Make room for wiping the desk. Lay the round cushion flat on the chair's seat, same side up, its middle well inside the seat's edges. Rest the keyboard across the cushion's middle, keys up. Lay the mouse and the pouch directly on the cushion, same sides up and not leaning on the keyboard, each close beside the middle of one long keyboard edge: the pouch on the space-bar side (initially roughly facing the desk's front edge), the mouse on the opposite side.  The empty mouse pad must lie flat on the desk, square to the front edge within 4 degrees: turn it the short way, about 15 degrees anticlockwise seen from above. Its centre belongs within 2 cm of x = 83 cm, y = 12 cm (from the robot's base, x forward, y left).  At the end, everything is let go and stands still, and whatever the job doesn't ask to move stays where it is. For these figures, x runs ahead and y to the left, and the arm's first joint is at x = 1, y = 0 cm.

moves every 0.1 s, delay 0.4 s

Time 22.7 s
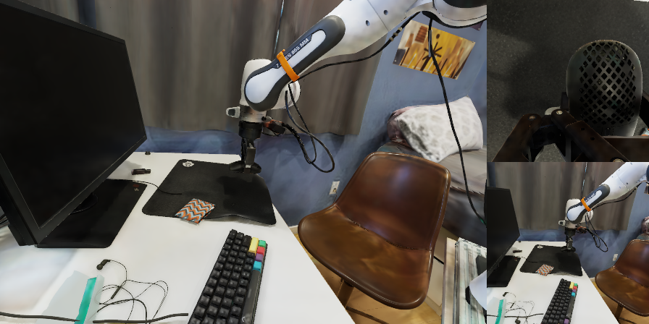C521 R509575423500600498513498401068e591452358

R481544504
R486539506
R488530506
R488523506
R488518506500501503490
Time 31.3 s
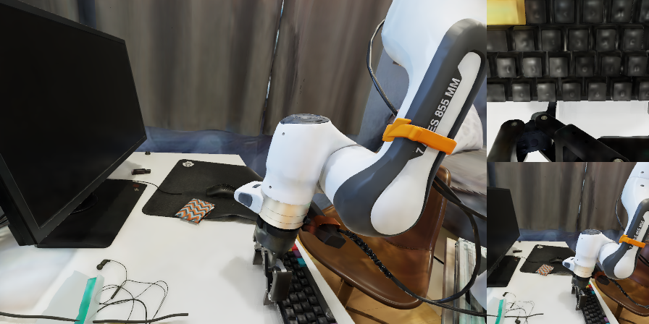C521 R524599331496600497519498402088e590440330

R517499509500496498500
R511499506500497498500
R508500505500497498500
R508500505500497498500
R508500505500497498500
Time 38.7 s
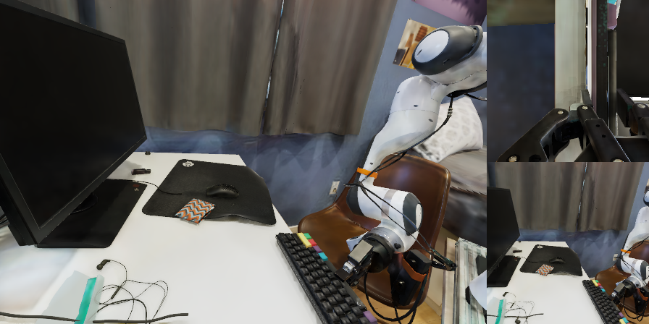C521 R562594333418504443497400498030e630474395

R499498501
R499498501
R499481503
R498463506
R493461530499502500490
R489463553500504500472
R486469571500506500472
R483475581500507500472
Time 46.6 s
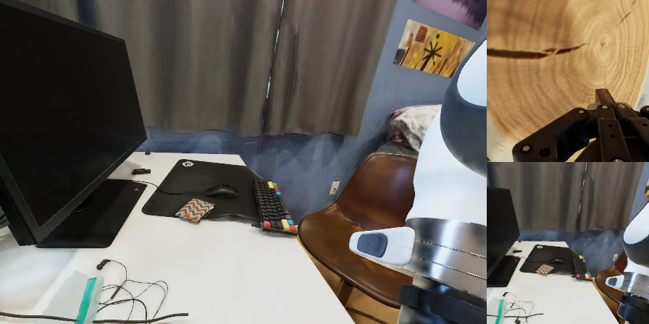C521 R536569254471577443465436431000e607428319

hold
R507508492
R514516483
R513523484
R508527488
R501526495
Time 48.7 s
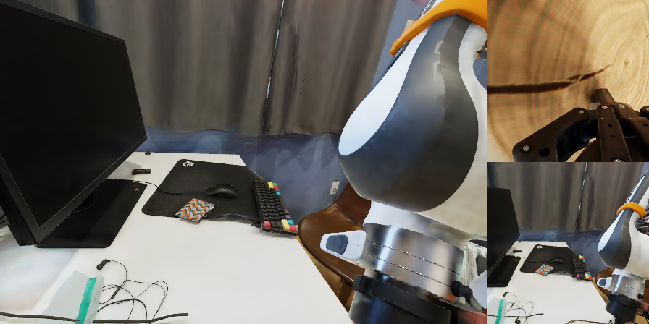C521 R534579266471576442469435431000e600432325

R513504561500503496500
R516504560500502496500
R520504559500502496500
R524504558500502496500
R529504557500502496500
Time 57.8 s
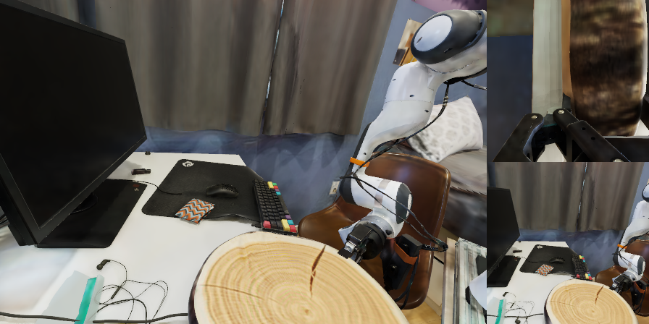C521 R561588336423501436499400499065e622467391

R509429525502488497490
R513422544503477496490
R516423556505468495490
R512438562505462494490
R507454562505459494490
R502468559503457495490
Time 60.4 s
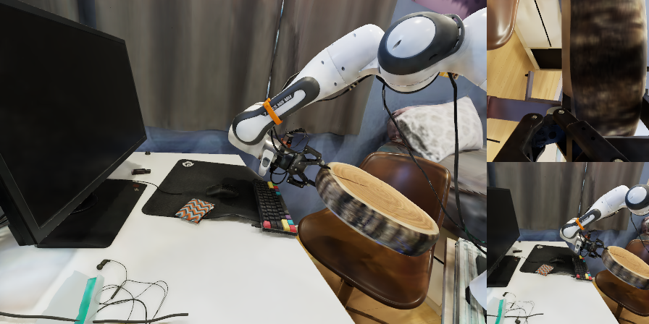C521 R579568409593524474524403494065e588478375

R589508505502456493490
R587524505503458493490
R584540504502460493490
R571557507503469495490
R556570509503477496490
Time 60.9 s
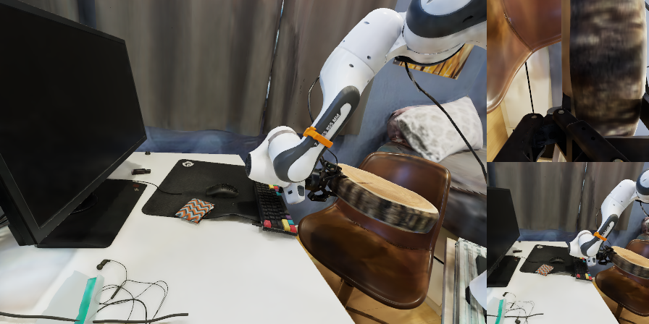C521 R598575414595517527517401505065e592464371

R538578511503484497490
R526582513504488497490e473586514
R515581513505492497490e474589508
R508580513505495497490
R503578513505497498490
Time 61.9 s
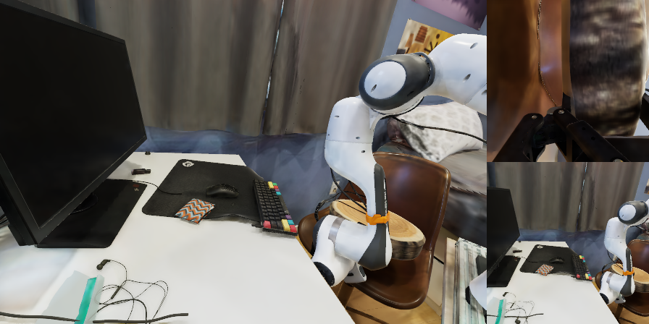C521 R628626414571512569507401510065e585496377

R503493512504498499490e498500498
R504492511504498499490e498499498
R505493508503498499490
R503495505
R501497502
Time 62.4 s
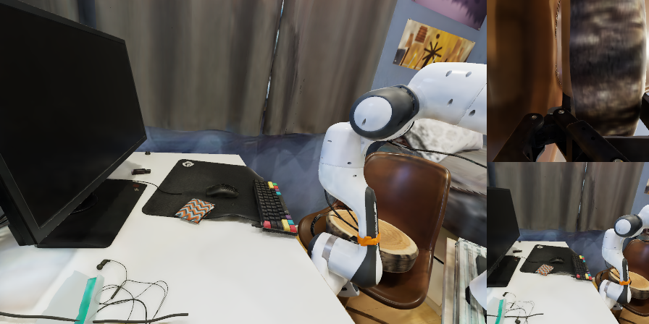C521 R628638415571511569506401509065e585510377

R501497500
R500498499
R501498498
R501498498
R501498499
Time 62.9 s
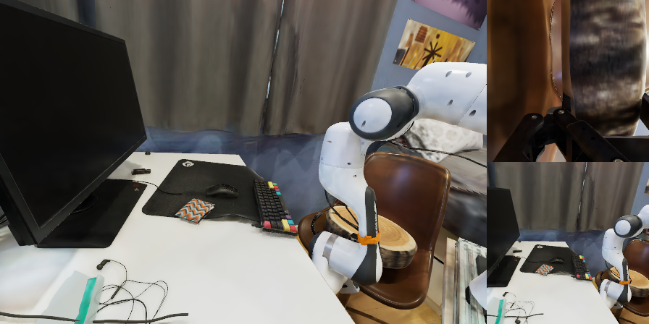C521 R629637418571509570506400507065e584510376

R501498499
R500498500
hold
hold
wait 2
R497509498
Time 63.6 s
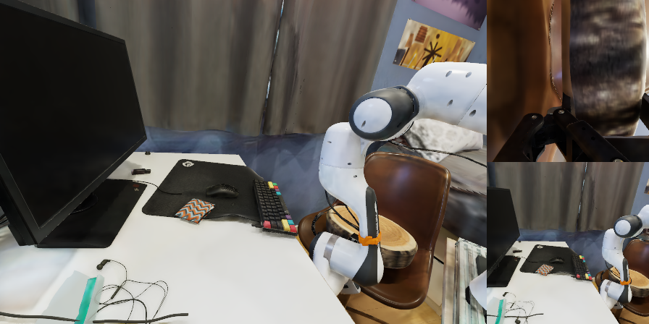C521 R629637417570508571505400506065e584511376

R495519496
R494527495
R493535495
R495535496
R497533497
R499525498
R499518499
R499512500500502499523
R498509500500502499523
R499508500499502499523
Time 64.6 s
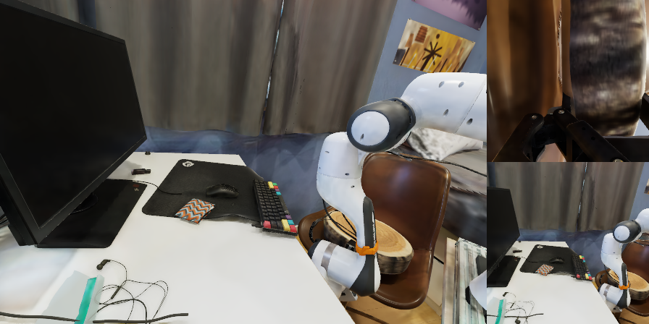C521 R628644416569509572506400506065e584517375

R500507498499502499516
R501507497499502499508e499506496
R501506496e498505497
R501504497
R500502498
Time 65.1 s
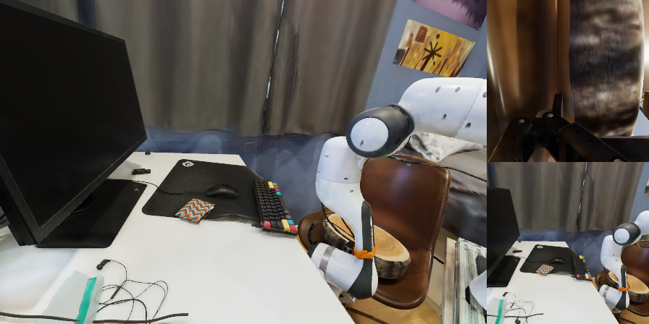C521 R627646417569508572506400505084e584520374

hold
hold
hold
hold
hold
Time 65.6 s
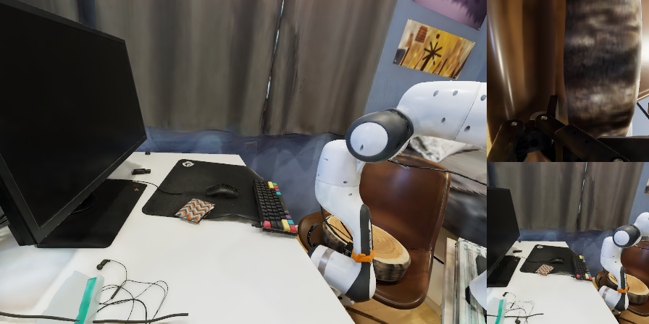C521 R627648416571507570505400506088e584522373

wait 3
R490498491497498502500
R480496481496496504500
R472483473492492507500
R467469468489489510500
R475443476484487514500
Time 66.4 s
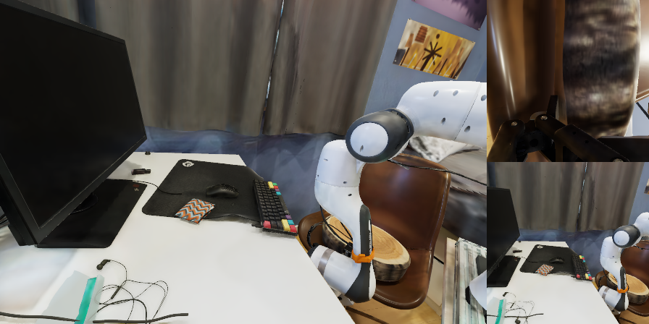C521 R627648416571508570505400506088e584521373

R484422485481486518500
R502404498481495519500e531347510
R518394506482504518500e553340506
R526389512485515517500
R527390514486520516500
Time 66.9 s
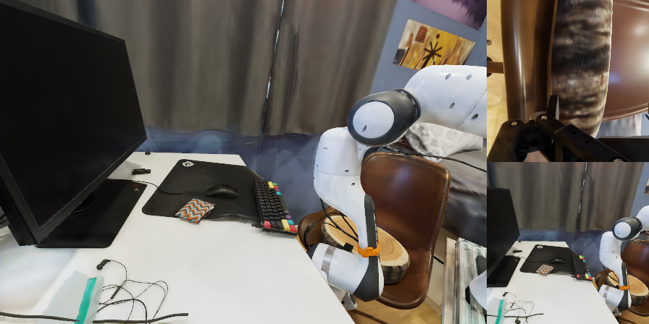C521 R617643408562520576510402518088e581508371

R517401509489530516500
R506411505492537516500
R490427499495541515500
R480442495497543513500
R473456493499545512474
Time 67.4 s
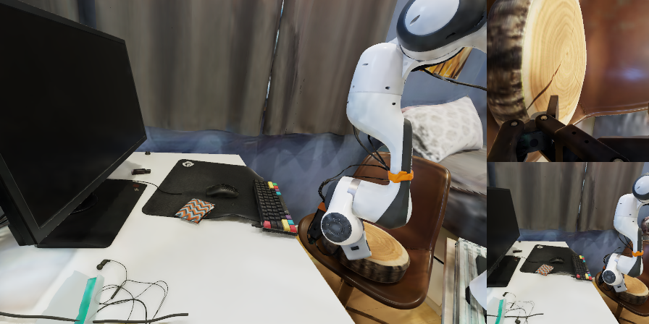C521 R621610413565545562532411531088e594463372

R472465495500546510474
R471470496500548507477
R471473497499549506486
R469475497498550505495
R468478497498550504500
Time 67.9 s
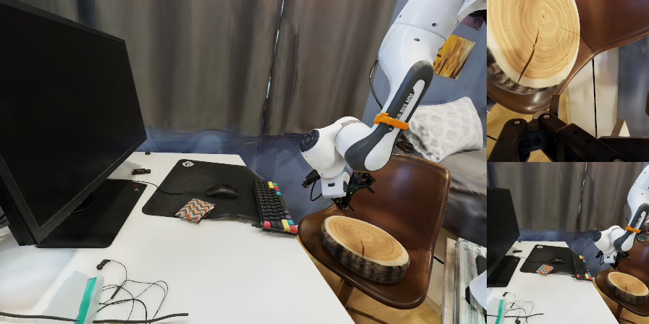C521 R616586412577561517561421508080e611440364

R467483496497551503500
R466487496496552502500
R466491496494552501500
R466492497492552500500
R466494498490552499500
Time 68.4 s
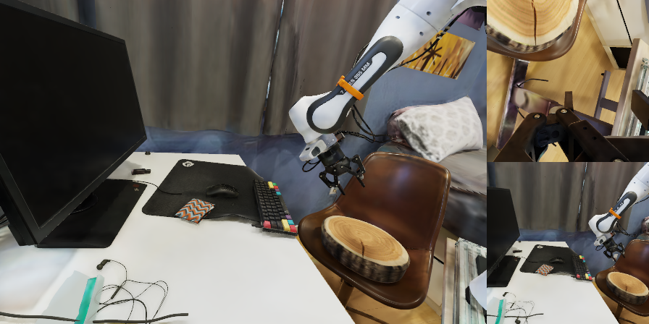C521 R604575409565570470562429468062e615441366

R467495499488552499500
R467497499486551499500
R468498499485551499500e516514519
R468499498484550499500e516510515
R468500498483550499500
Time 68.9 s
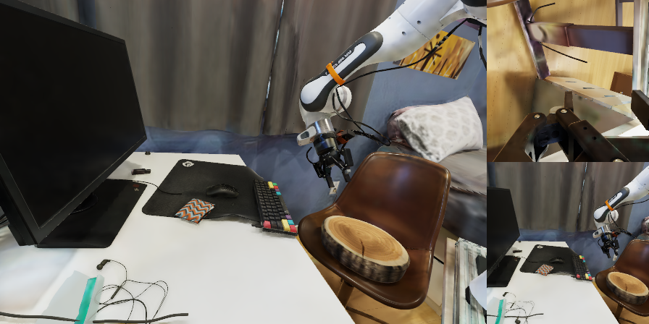C521 R589572407526571434535430438062e619445373

R468502496483549499500
R470504495483549500500
R472507493483549501500
R473509492483548501500
R475513490482547504500
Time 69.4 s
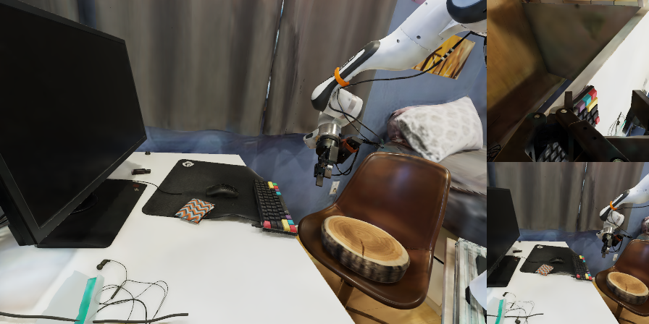C521 R574571408474558423497420440062e625448379

R476515488482545507500
R480524488483541513500
R484534489484538519500
R488547491486535524500
R489556494487533529500
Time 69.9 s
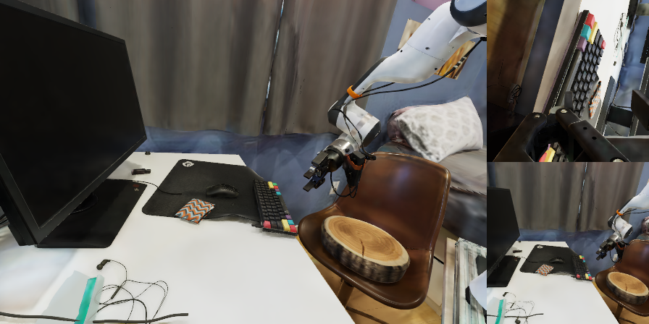C521 R560575409427541446473409468062e630450381

R491540495490523524500
R492521499494513518500
R492503505497506512500
R490489509499502508500
R490484508499500506500
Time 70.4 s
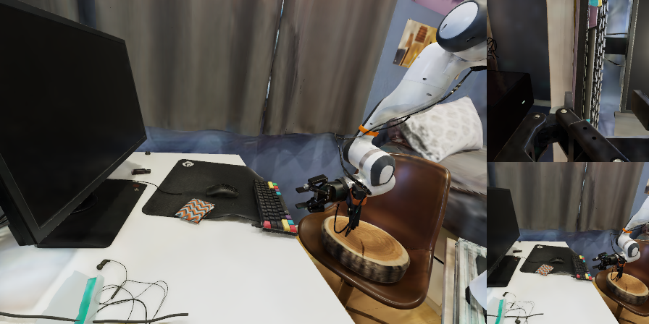C521 R555590406403517483484401495062e636461390

R491484504499499505500
R495488501498499504500
R500493499497500502500
R503496498
R503498497
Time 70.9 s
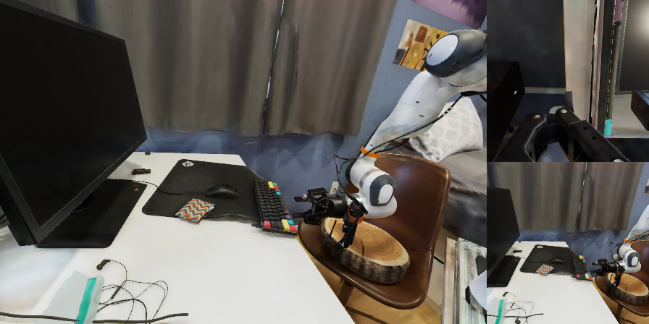C521 R554596407401506491494400498062e641474396

R502499496
R501500495
R500500495
R500500496
R500500498
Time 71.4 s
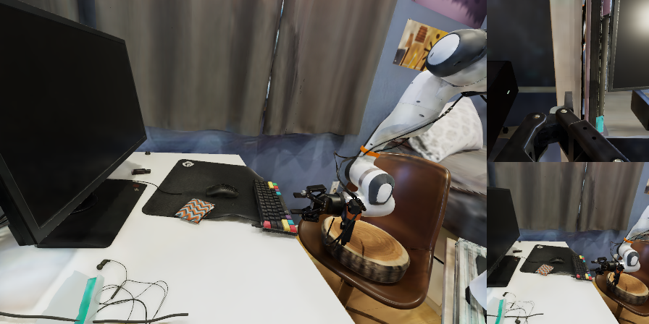C521 R553593408400503492497400499062e642474396

hold
hold
hold
R485500499
R470501498501500500500
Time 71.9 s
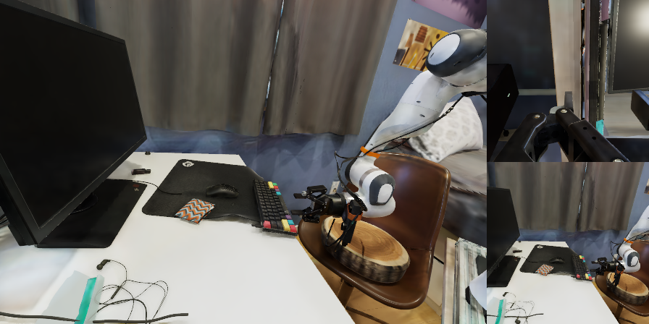C521 R553593407400503491497400500062e642474396

R464502498
R464507500
R475511502
R485513505502501498500
R492513507502502498500
R495513508501502498500
R496514508501502498460
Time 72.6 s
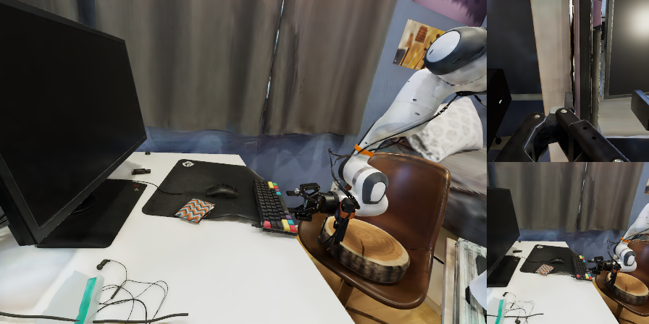C521 R545590405401501489499400501062e640473396

R496514507501502498460
R496512506501502498460
R496508503501501499460
R496504502501501500460
R497500501501500500468
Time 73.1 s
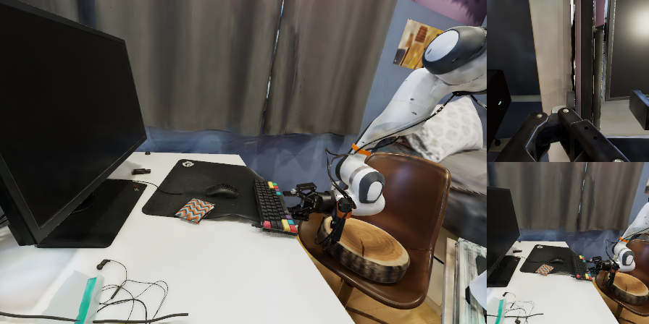C521 R543591405401502489498400500054e638474396

R497498501501500500471
R497498501501500500471
R498499501501500500471
hold
hold
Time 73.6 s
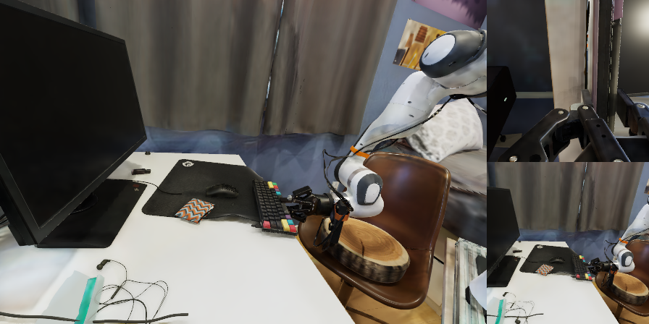C521 R543594406400503491497400500029e637476397

hold
R502499499
R503482499
R505464500
R530458509499503498490
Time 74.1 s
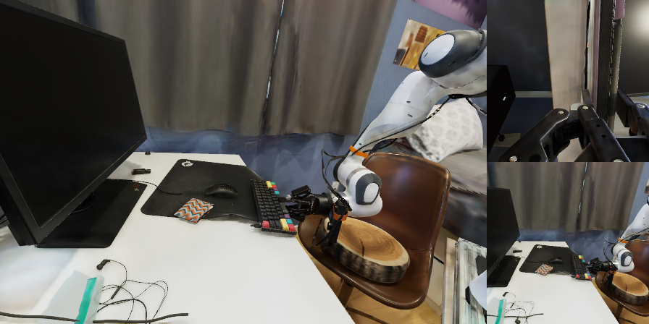C521 R542594406400503491497400499029e637475396

R555454517498506496490
R581457525497508494472
R598461528495510494472
R604465525495510495472
R602467521494509496490
R596470518494508497490
R592474517494508498490
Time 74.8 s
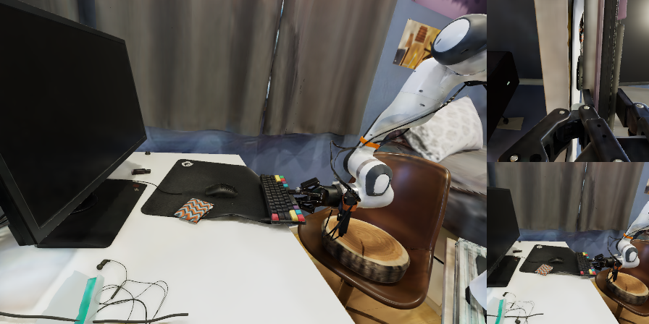C521 R554588414400509497491400497027e641466393

R590479517494507499490
R589484518495507500490
R589489521495507500490
R590492524495507500490
R588500524495506501490
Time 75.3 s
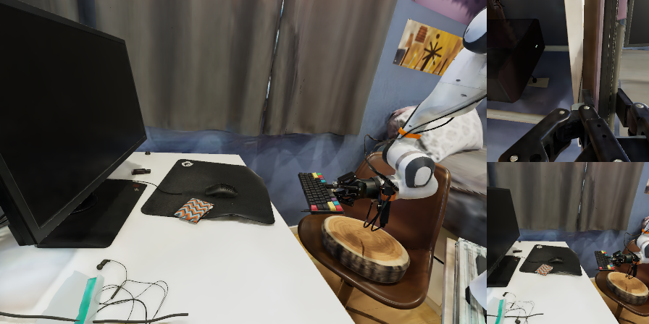C521 R592587427403521510479402501027e655457387

R585508522495506501490
R575526515495505502490
R565542509495504503490
R549556501495502505490
R537566496496501506490
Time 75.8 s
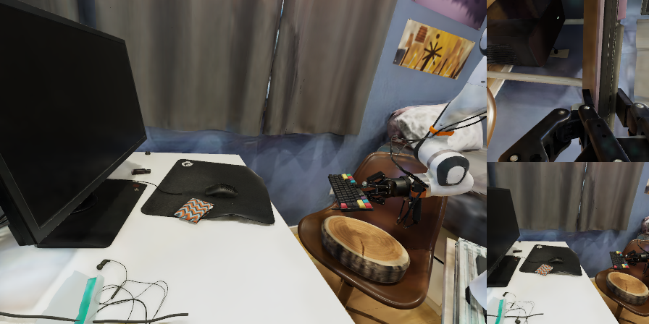C521 R626588438407530521470405506027e665458384

R530570492497501506490
R527572491498500506490
R520548493499500506490
R514524496500500506490
R508502498500499506490
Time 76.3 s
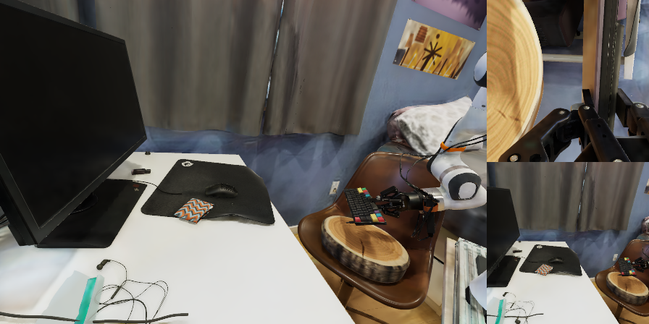C521 R648608443410536526466407511027e674473389

R505489499500499506490
R504483498500499506490
R503484495500500506490
R503486493499500506490
R503490494498501504490
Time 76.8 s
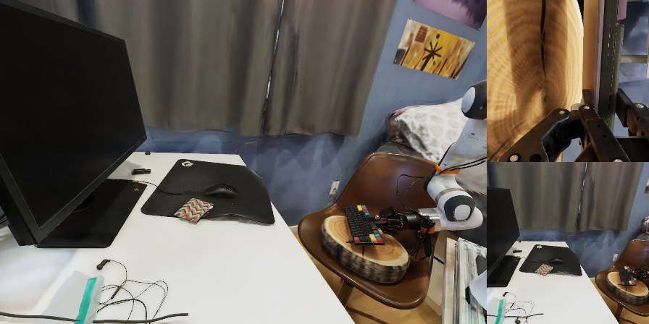C521 R653627442410536526466407513027e679491392

R502493496498501503490
R499496499
R497497500
R496498501
R497499501
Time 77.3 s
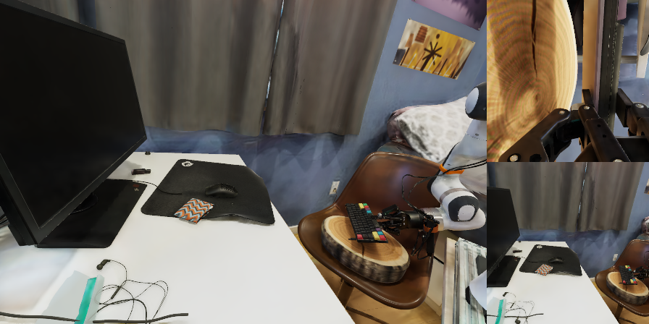C521 R654624441409532526470405512027e681491391

R498499500
hold
hold
hold
hold
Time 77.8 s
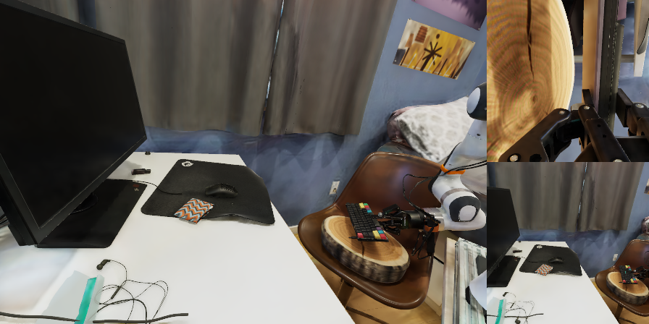C521 R654623441408530526472405513027e681491391

hold
hold
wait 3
R501502500
R503511497501500499490
R505520493501501499490
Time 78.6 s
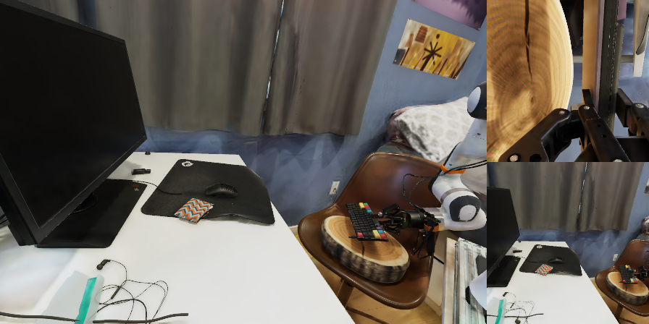C521 R653622441408530526472405513027e681491390

R506527491502502499490
R508533489502503499490
R507533493503502500490
R507530498503502501490
R506522504504502501490
R505516507504502501490
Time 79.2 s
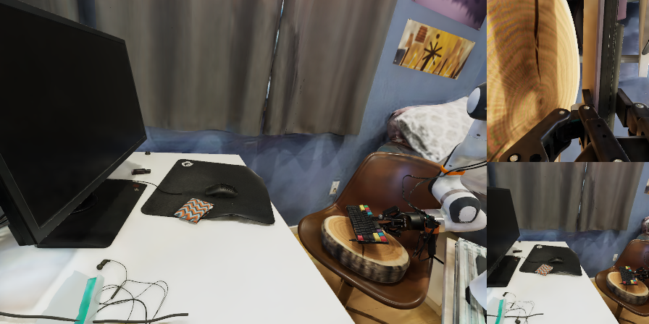C521 R654625439409533526470406514027e681492391

R503513508502502497490
R502512509501502493490
R500512509500501490514
R496509508499501489512
R494508507498501487524
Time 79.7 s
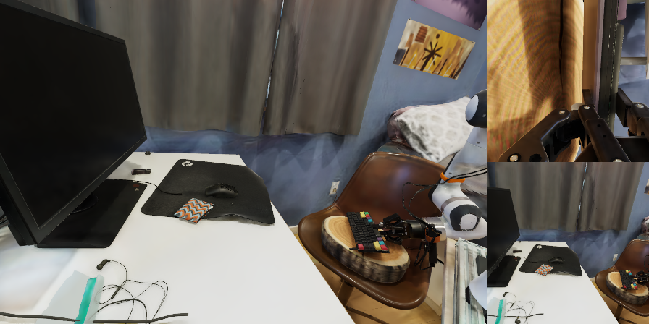C521 R655632436409534526469406515027e682496390

R494511505497501485518
R494513503496501485522
R494515502496501485513
R501513499497501489524
R510512495498501493517
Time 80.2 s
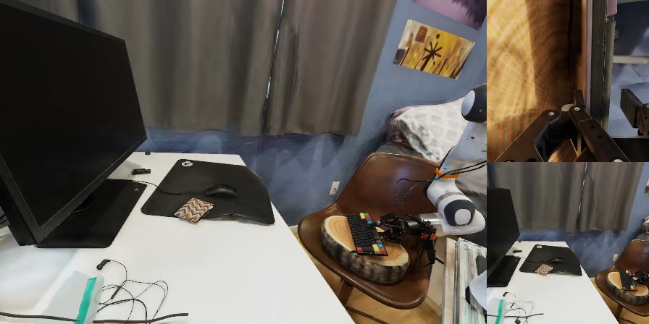C521 R654634438413543525460410516046e679493392

R513511495498502495509
R514511495499503497500
R511510496499502497500
R508510498499502498500
R506509499
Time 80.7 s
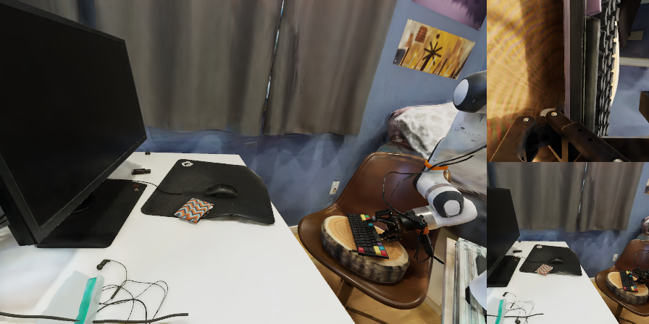C521 R652635439419554523449416518076e672487394

R506509499
R506509500
R504508500
R502507500
R500506500
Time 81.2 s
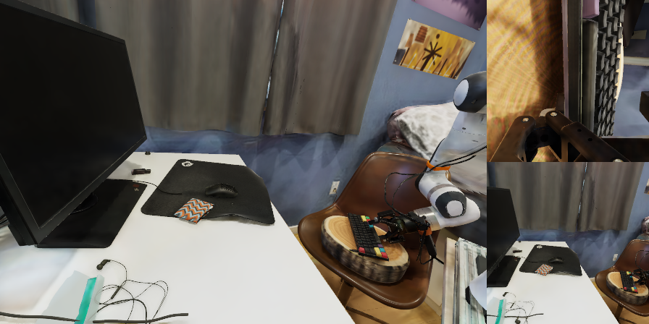C521 R654636438420555523448417519076e672487394

R500505501
R499504501
R499503501
R499502501
R499502502
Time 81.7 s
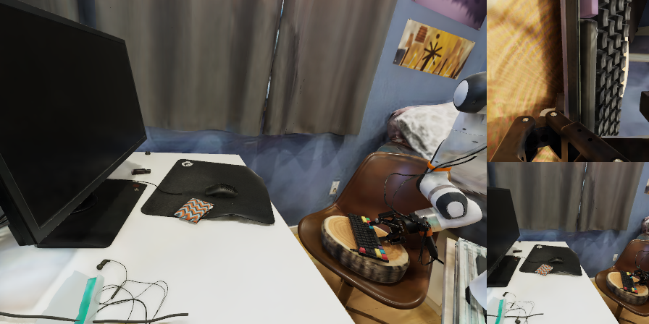C521 R655637437421557524447418521076e672488394

hold
hold
R499499502
R499498502
R499497502
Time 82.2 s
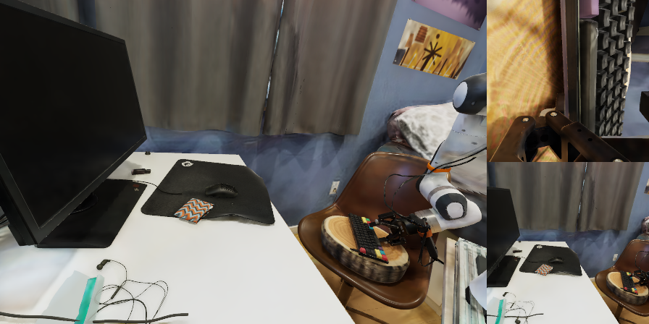C521 R655638437421557524447418521076e672488394

R499497501
R499498501
R499498501
R500498501
R509494498501500499500
R518491495500500498500
R514467497500499491500
R508444499499498485500
R489421501498490478512
R471407500497484474512
R455401497495477471510
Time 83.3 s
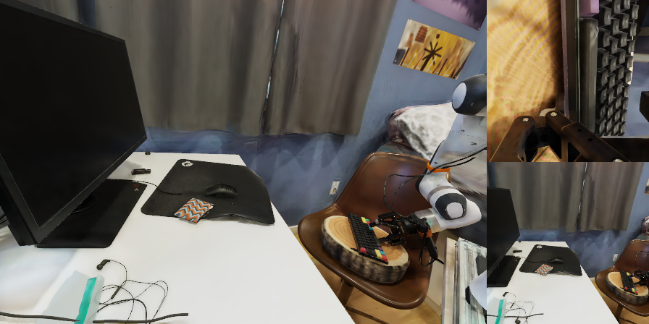C521 R657638438422558524446418520076e671486394

R448401493495474470500
R441409485497473471500
R438418480500472472500
R432433470503472476500
R427445465505472478500
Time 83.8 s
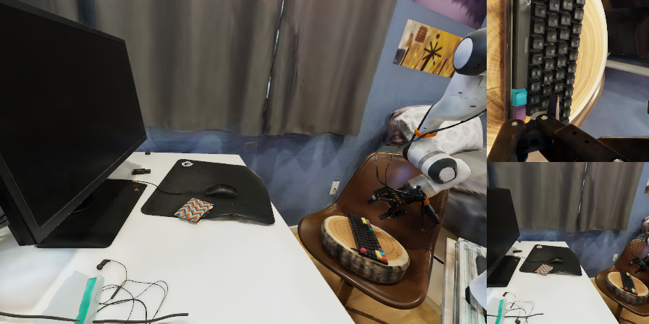C521 R650612446435575511425434507088e655462389

R424455460506472481500
R422461460507472482500
R420465462508472484500
R418468466509472486500
R416473470509471488500
